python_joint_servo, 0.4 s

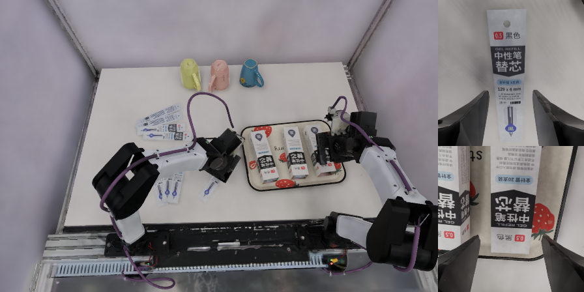R joints -12 70 42 -35 -9 -17, 253 -335 88, 47 7 -88, 14 -99 -1, 73. L joints -50 103 61 -28 -6 -13, 230 40 26, 27 -20 -94, -58 -81 0, 48. Camera -115 39 907, 46 0 -89, -3 -100 -1
right.servo_j([-0.206, 1.215, 0.730, -0.609, -0.162, -0.292])
right.gripper.move(0.073)
left.servo_j([-0.874, 1.800, 1.057, -0.484, -0.096, -0.235])
left.gripper.move(0.048)

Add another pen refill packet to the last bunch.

right.servo_j([-0.206, 1.215, 0.730, -0.610, -0.162, -0.292])
left.servo_j([-0.878, 1.805, 1.056, -0.495, -0.103, -0.236])
left.gripper.move(0.049)
